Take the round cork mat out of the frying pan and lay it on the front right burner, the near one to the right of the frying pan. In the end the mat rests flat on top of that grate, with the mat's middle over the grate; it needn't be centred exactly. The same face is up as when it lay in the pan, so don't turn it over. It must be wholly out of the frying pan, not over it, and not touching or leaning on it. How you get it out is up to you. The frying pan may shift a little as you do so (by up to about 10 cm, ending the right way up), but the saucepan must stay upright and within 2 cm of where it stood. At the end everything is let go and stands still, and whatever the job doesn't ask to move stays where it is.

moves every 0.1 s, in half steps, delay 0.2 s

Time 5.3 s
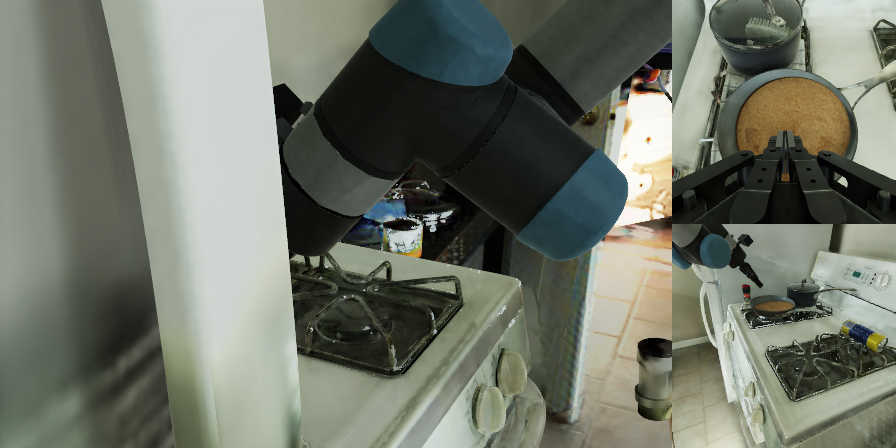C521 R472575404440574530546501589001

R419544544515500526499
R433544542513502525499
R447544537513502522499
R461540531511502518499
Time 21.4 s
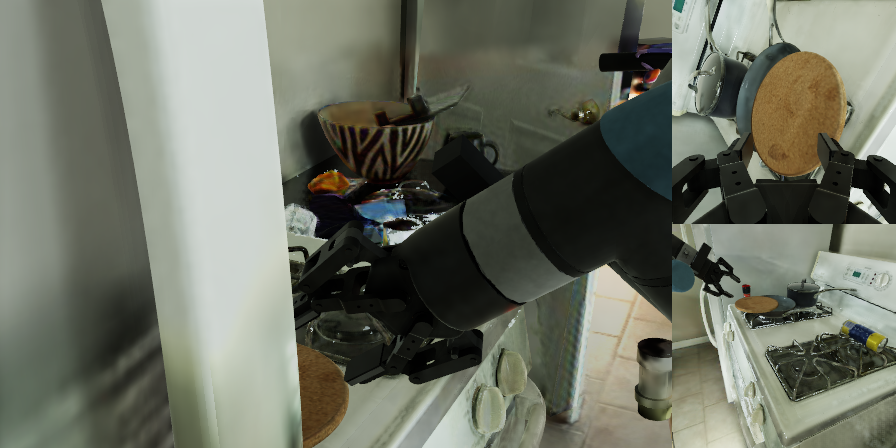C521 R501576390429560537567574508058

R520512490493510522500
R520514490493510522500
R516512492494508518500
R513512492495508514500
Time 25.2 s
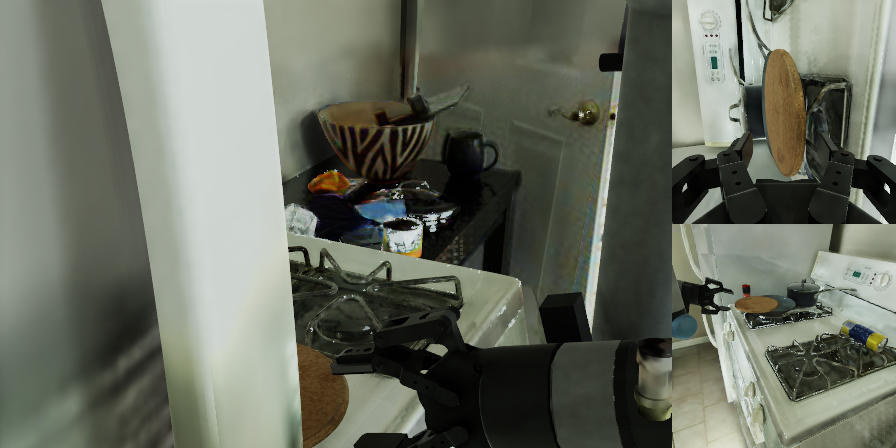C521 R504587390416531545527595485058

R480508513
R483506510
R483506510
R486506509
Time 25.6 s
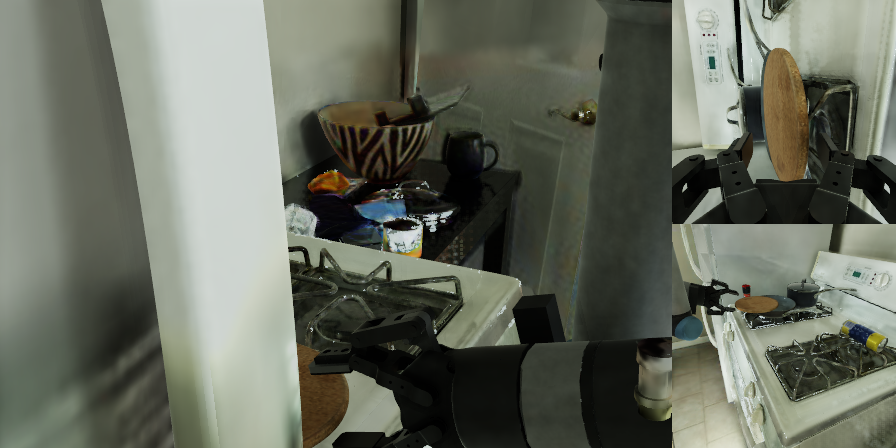C521 R500588392416531545527595485058

R486506509
R488506509
R491502506
R496500505500500500460
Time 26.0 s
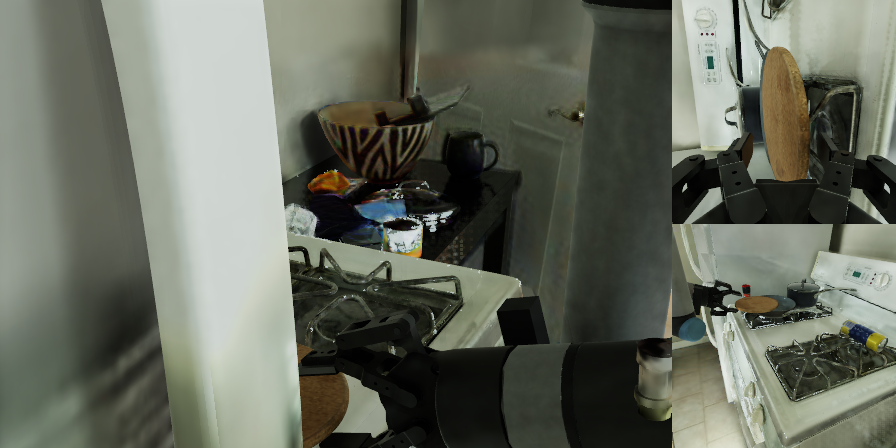C521 R498589393416531545527595485058

R499498502500500500460
R499492502500500500460
R497488500500500500460
R496482502500500500473
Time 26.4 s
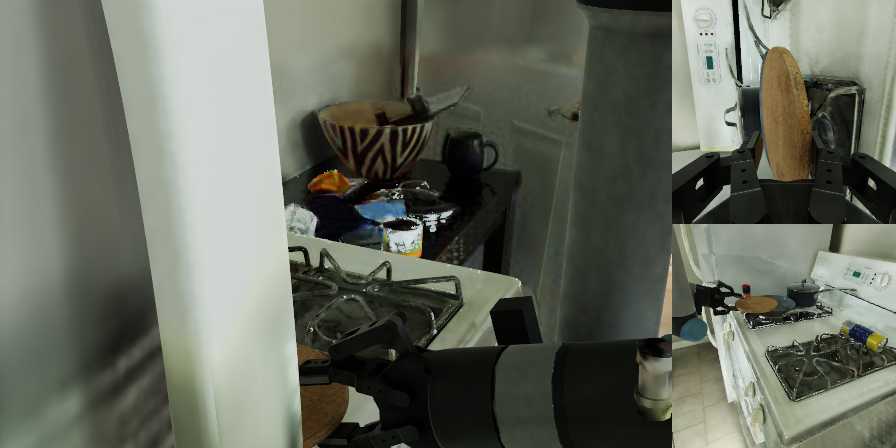C521 R497589393416531545527595485027

R496480502500500500486
R498478503500500500488
R498478503500500500489
R499484502500500500490
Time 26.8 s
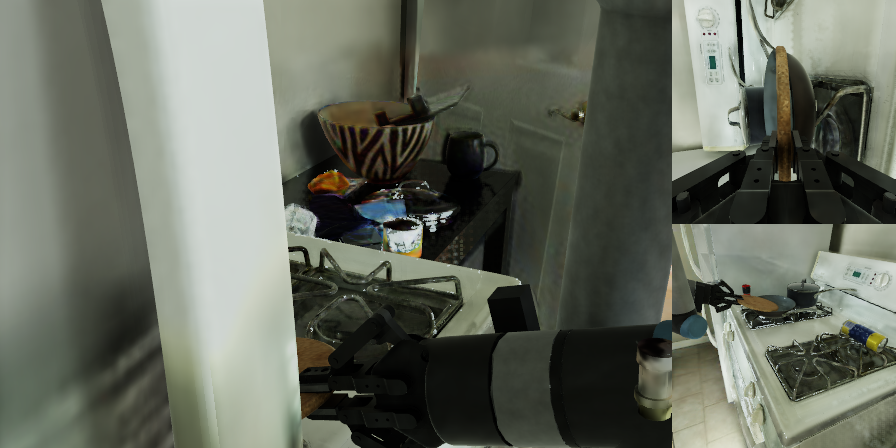C521 R497586393416531545527595485011

R499492502
hold
hold
hold
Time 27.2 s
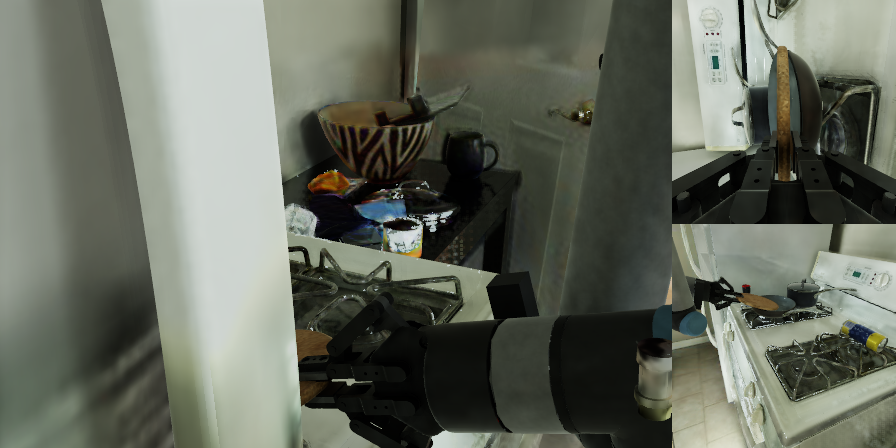C521 R497585394416531545527595485011

R505460524498496496490
R509422544497494490490
R514398568496492489490
R513404575496490489490
R512438564495492494490
R509464547496494495490
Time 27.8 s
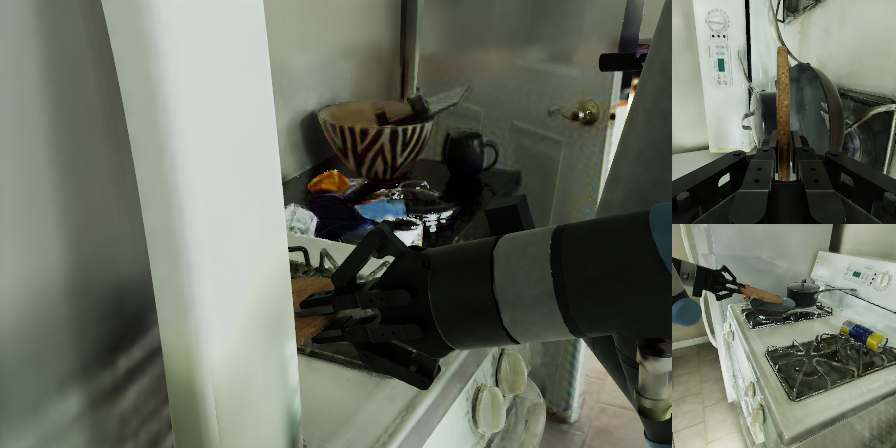C521 R498570404416537541534593484010

R504490531
R506488532500496497490
R504488531
R506488532498496496490
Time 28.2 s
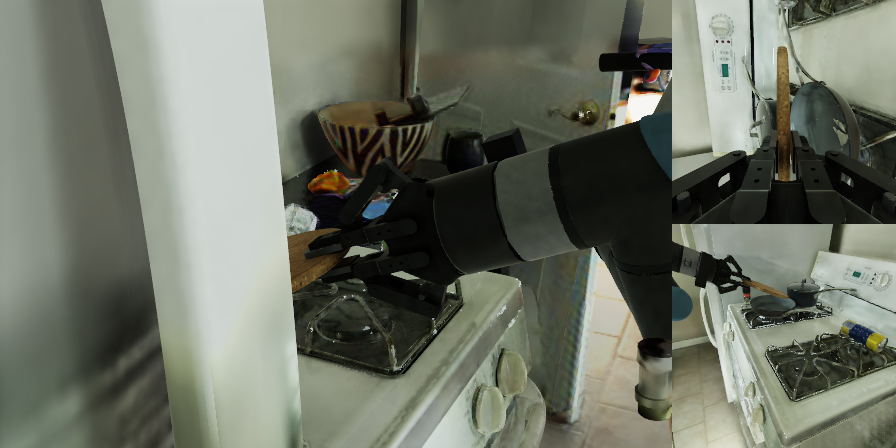C521 R499566411416540537536592484010

R504488531
R505490524498496499490
R505492524498496499490
R505494526
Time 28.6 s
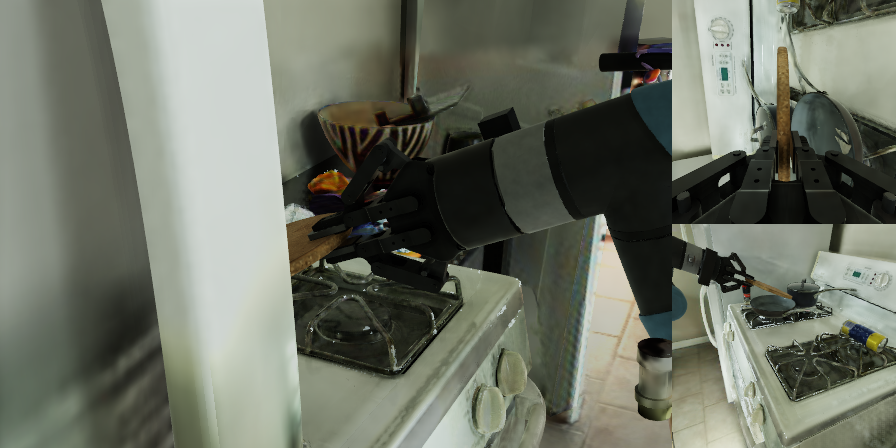C521 R500564416416542535538591484010

R506492532500496497490
R506492532
R505492534500496497490
R505492534500496497490
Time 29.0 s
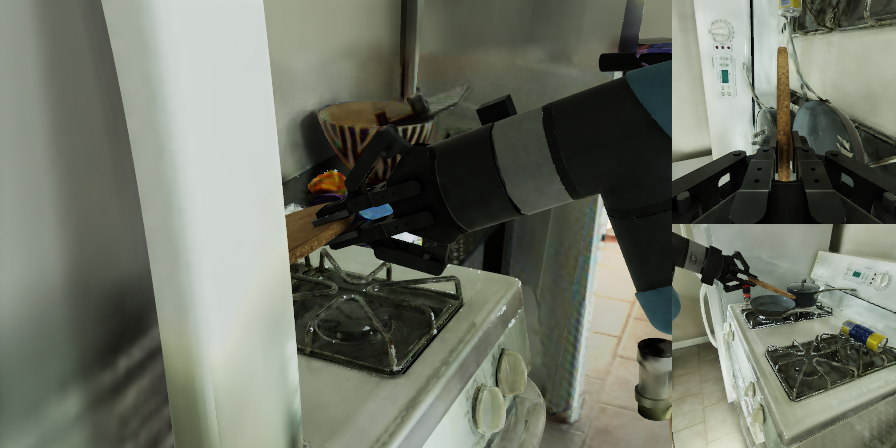C521 R501563421416543533540590484010

R506492532500494497490
R505494524
R505496524498496499490
R505496526
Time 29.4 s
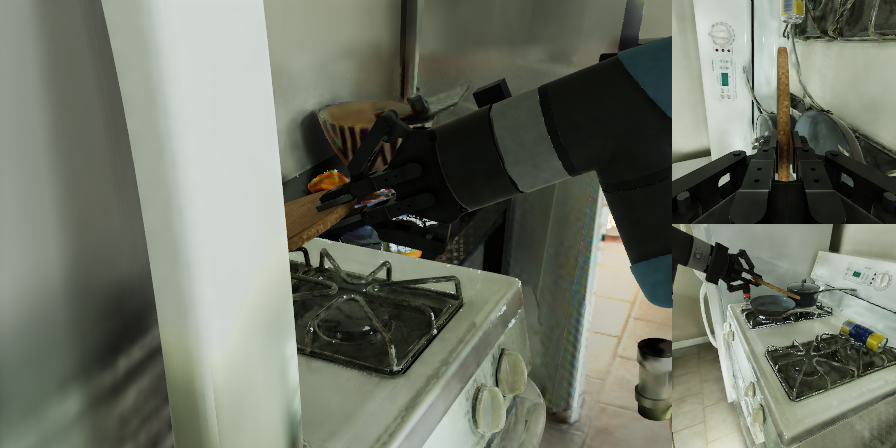C521 R502561427416544530541590485010

R507494533498496499490
R506494532
R506494535500496497490
R506496532500496497490
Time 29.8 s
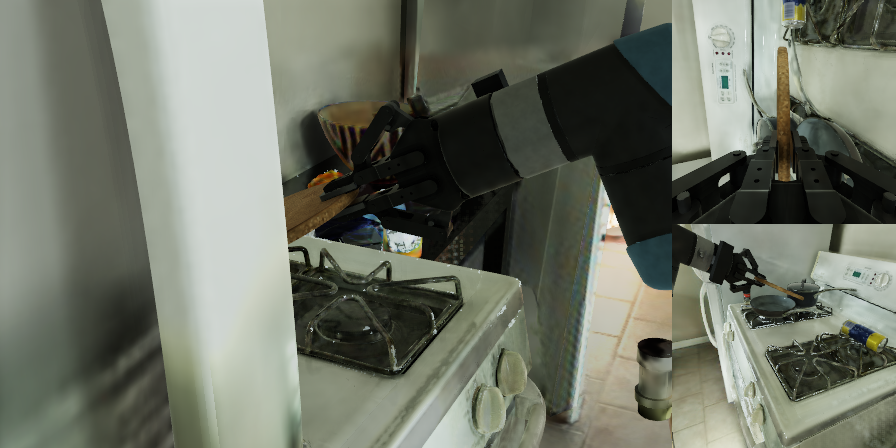C521 R503560432415545528542589485010

R507494533500494497490
R505496524
R505496526
R505498526501498498490
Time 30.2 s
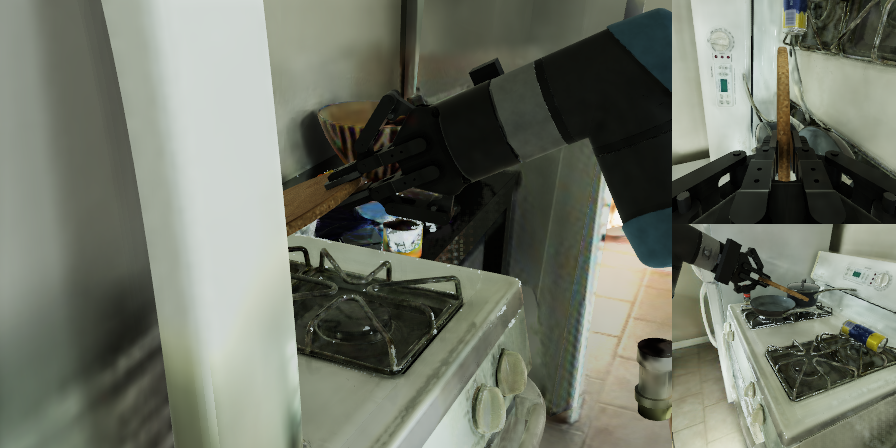C521 R504560438415546526544589486010

R507498533500496497490
R509498532
R510496533498496499490
R509496532501496498490
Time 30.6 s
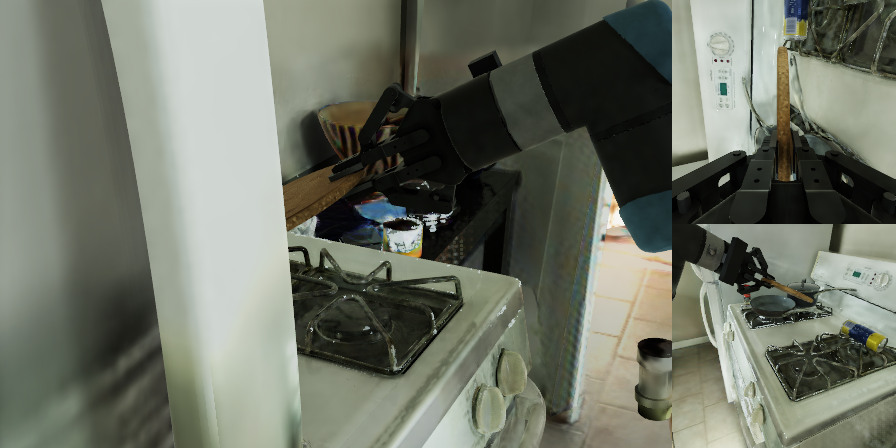C521 R505560443415548524546588486010

R509496532501494498490
R506498525
R508498526
R509500527500496500490
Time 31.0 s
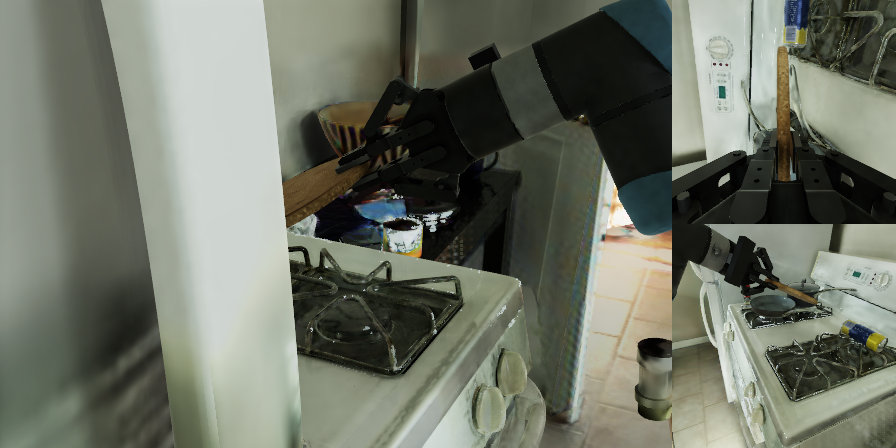C521 R506559448415548521547588488010

R510500533
R511502531500494500490
R511502531
R511502531502494501490
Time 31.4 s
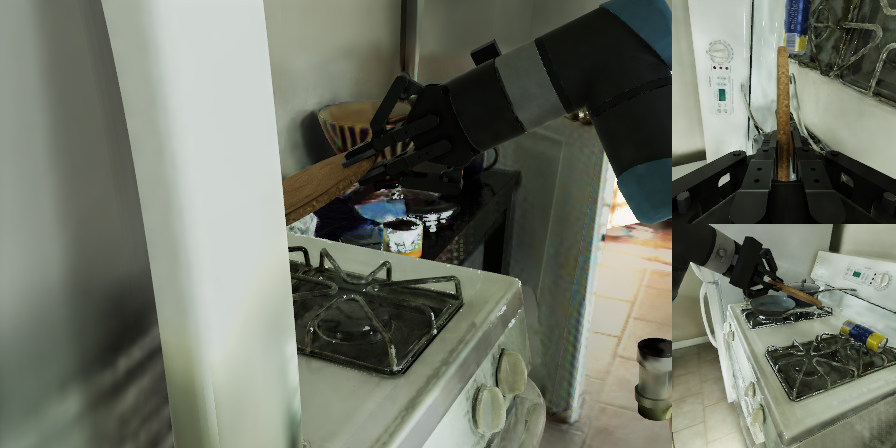C521 R508559453415548520547587489010

R511502531
R509502524
R509504524500496500490
R509506524
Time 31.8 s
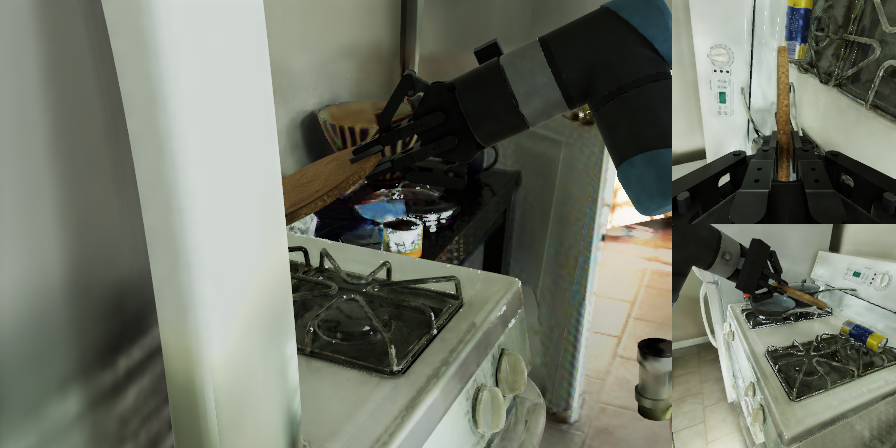C521 R510560458414548518547588491010

R513508530500494503490
R513510530500494503490
R513510530500494503490
R511510531500494500490
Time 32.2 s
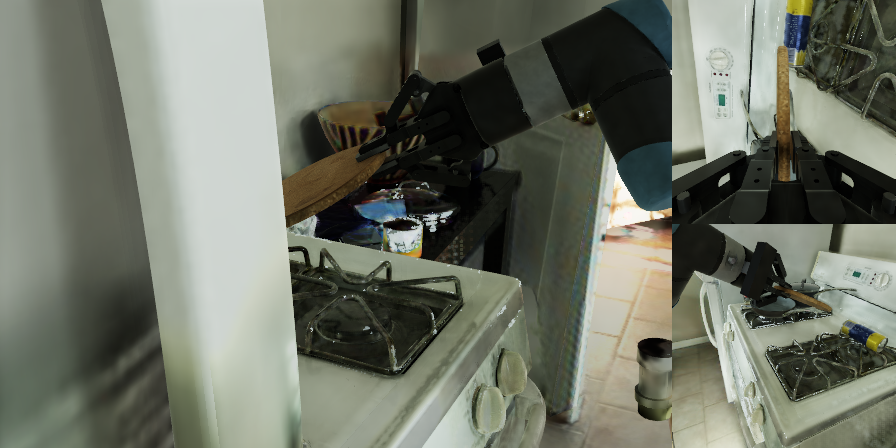C521 R512561463413547515546588492010

R511510531500494500490
R509508524
R509510522500496503490
R509512522
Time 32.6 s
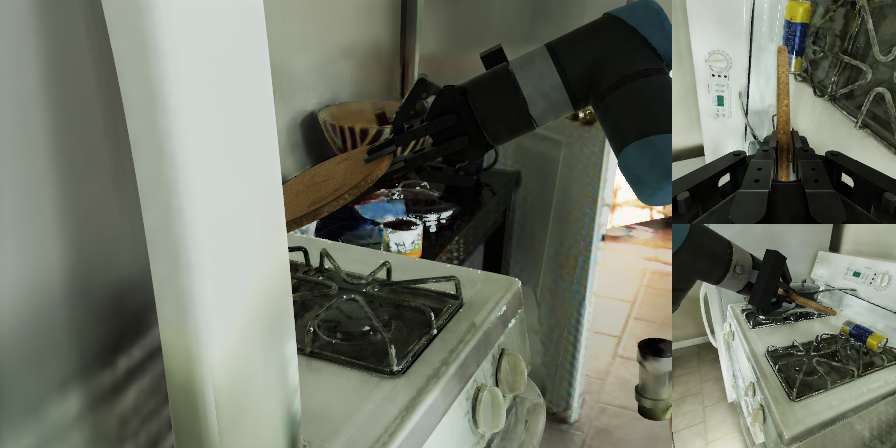C521 R514563468412547512546588494010

R511516528500496503490
R512516527500494503490
R511518528500494503490
R512516527
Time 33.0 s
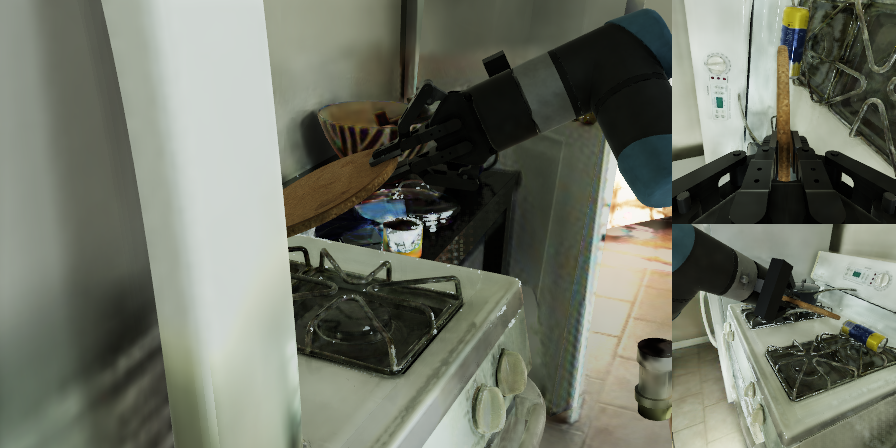C521 R516565472411545510545589495010

R511516528500496503490
R509512522
R507518518
R505522514
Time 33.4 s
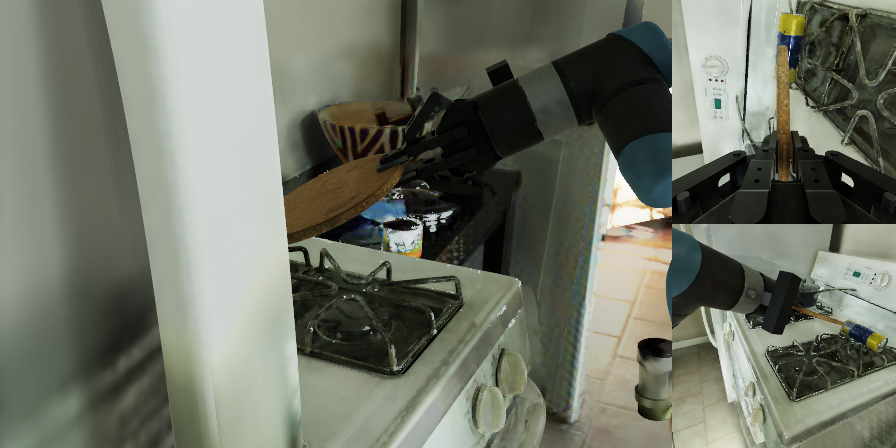C521 R518568476410544507544590497010

R506528515
R508530513
R508528513
R506526512
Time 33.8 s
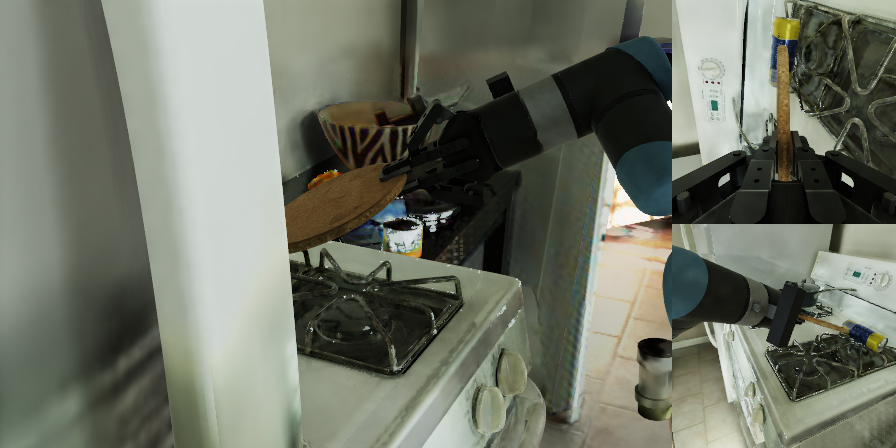C521 R519573479410544507544590497010

R504522511
R505516506
R502514504
R502516501
